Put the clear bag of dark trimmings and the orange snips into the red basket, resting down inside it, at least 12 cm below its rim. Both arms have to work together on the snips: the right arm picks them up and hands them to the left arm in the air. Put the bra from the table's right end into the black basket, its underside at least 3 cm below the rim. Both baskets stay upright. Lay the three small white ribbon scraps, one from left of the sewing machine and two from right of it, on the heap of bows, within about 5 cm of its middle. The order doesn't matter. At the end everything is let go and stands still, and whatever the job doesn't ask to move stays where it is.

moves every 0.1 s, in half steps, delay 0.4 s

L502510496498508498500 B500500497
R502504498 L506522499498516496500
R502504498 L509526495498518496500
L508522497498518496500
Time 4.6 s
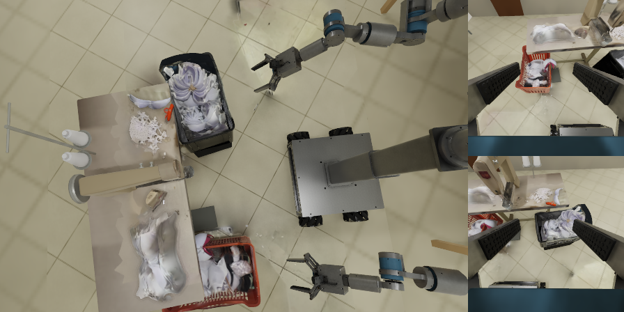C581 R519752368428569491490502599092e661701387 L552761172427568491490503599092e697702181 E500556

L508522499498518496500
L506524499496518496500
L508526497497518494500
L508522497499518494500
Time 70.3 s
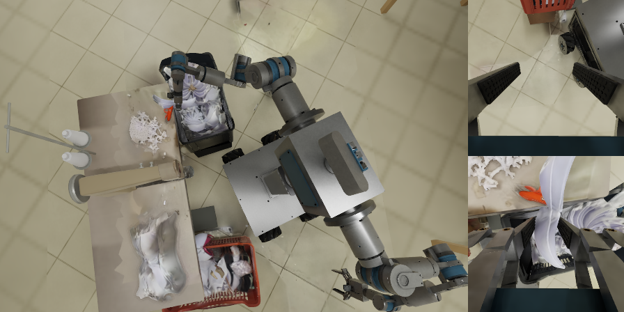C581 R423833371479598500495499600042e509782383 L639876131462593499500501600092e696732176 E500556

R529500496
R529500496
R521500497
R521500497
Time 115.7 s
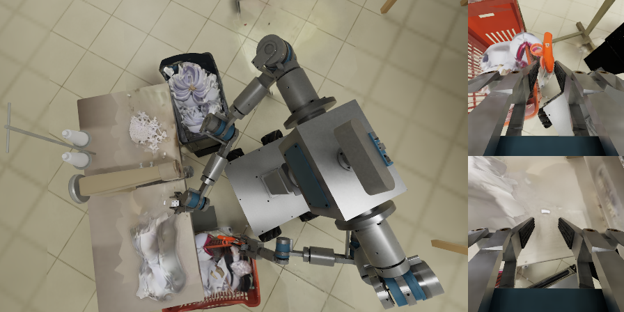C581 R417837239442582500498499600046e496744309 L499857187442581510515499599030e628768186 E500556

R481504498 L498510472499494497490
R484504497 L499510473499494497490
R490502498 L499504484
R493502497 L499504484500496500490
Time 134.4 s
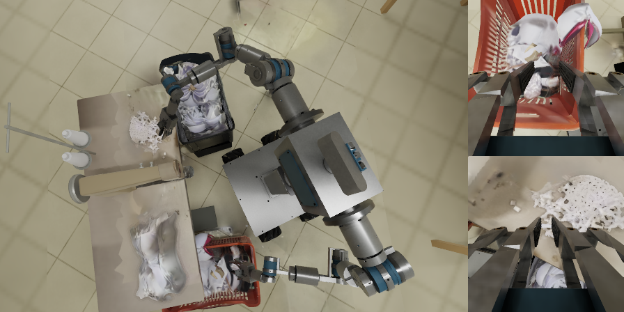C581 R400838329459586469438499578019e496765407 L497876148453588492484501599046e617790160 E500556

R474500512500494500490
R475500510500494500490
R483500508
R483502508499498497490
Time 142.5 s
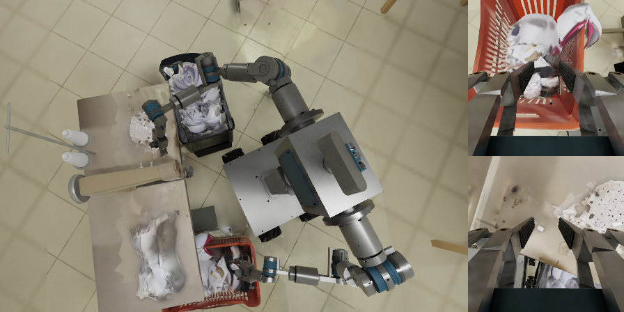C581 R399838307472594482446500584046e477767378 L497876148453588492484501599046e617790160 E500556

R508504488
R507504490501502498500
R504504491
R504504491501502498500
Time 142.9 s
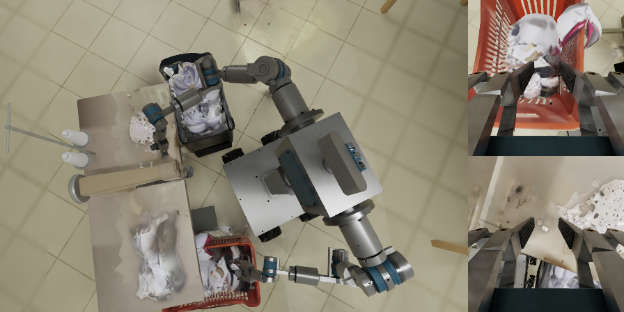C581 R401838304473595483447500585046e477768375 L497876148453588492484501599046e617790160 E500556

R503504495
R502504496
R501506498
R499508497
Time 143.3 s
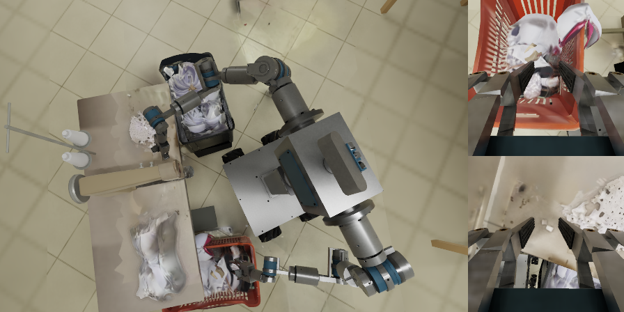C581 R402839302474595484448500585046e477768373 L497876148453588492484501599046e617790160 E500556

R500508496
R500508496
R499506497
R498506499
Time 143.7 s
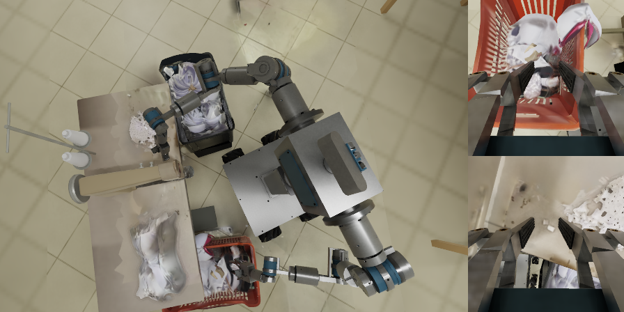C581 R402839302474595484448500586046e476768372 L497876148453588492484501599046e617790160 E500556

R498508499
R499508497
R498508499
R498508499
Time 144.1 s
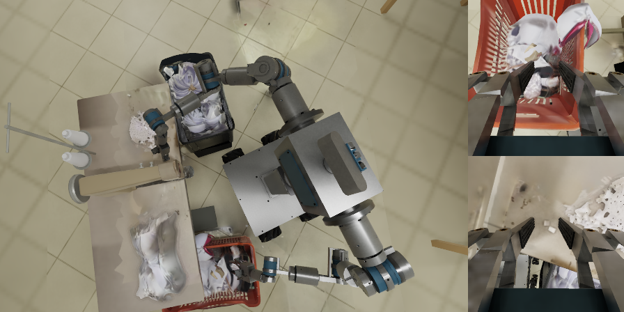C581 R402840301474595484449500586046e476769371 L497876148453588492484501599046e617790160 E500556

R500508500
R500504500
hold
hold
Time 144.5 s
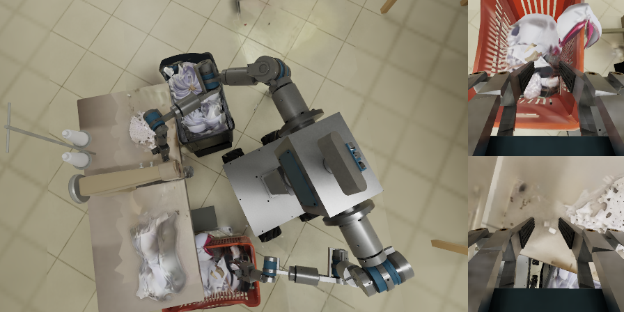C581 R402842301474595484449500586046e476769371 L497876148453588492484501599046e617790160 E500556

hold
R496510498502504501500
R494516499502508501500
R496514498500506500500
R496512498
R496514498
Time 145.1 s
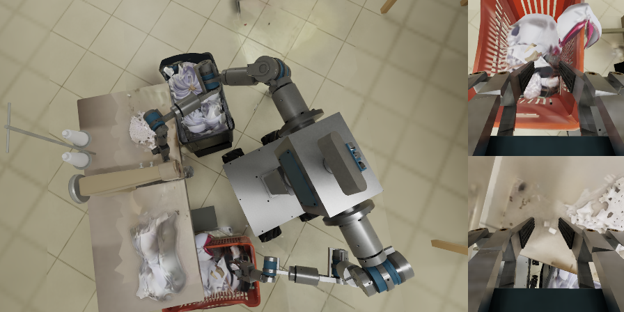C581 R401843301474595485449500586046e477769371 L497876148453588492484501599046e617790160 E500556

R498510499
R500504500500500500460
R500500500500500500460
R500500500500500500465
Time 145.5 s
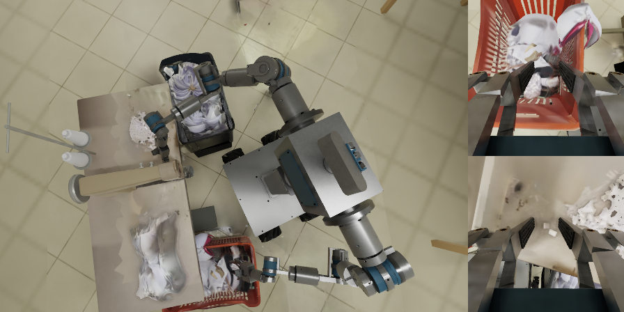C581 R400845300473595486452499588046e477770369 L497876148453588492484501599046e617790160 E500556

R500502500500500500484
R500502500500500500489
R500500500500500500489
R500502500500500500489
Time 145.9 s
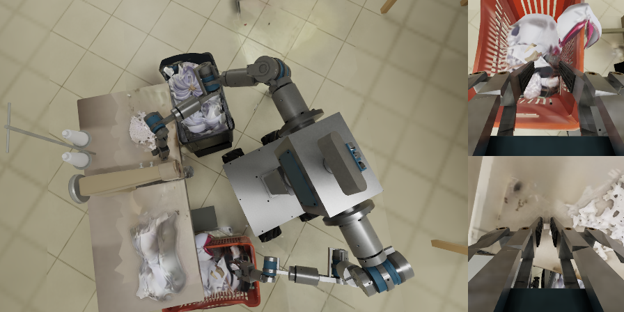C581 R400846300473595486452500588016e477770369 L497876148453588492484501599046e617790160 E500556

R504490502
R507478503
R505484503
R503484504
R506478505
R505484503
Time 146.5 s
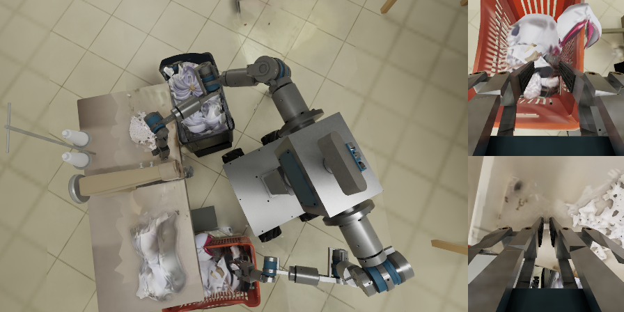C581 R401845300473595486452499588011e477770369 L497876148453588492484501599046e617790160 E500556

R502494501
hold
hold
hold
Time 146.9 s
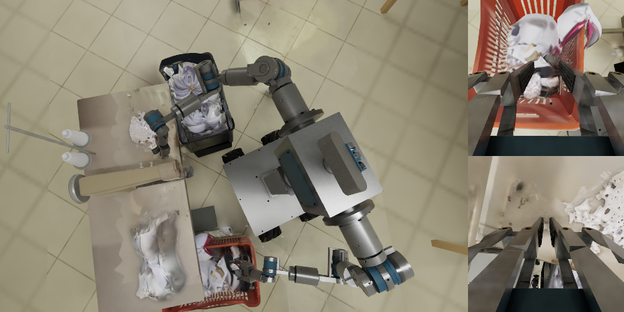C581 R402842301473595487452499588011e477769371 L497876148453588492484501599046e617790160 E500556

R492500507499502502490
R485500517499504502490
R483500523
R482498525500504500490
R488498516
R489500515499504502490
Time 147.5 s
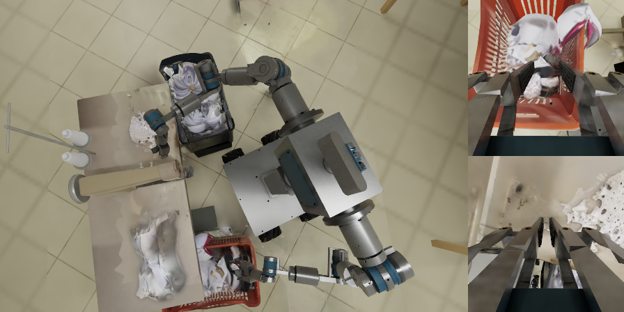C581 R401840303473595487453499588011e477769371 L497876148453588492484501599046e617790160 E500556

R484500519
R481498522499504502490
R483500523
R488500516500502500490
